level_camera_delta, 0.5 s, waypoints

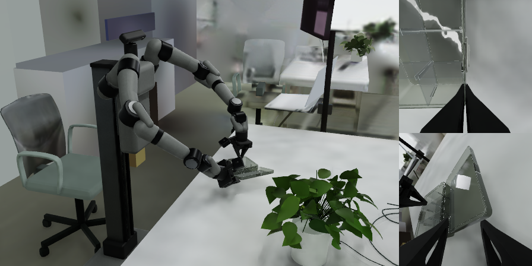R 153 765 1568, 68 43 59, 24 62 -74, 47. L 193 780 1798, 0 100 0, -42 0 91, 1. Camera 829, 0 34 94, 100 0 0

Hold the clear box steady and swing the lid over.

R497448519467479469501 L498501499500501500499
